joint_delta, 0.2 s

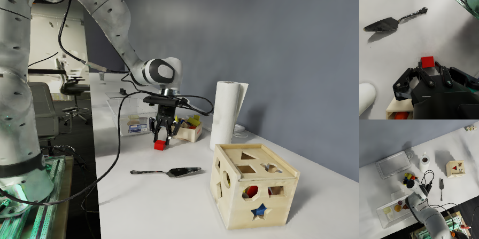R joints 18 9 -12 -130 -12 124 -27, 456 4 24, -25 -23 -94, -67 74 0, 52. Camera 210 -636 350, 43 85 -31, 90 -44 5

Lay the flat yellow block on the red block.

R499499501501504494496499
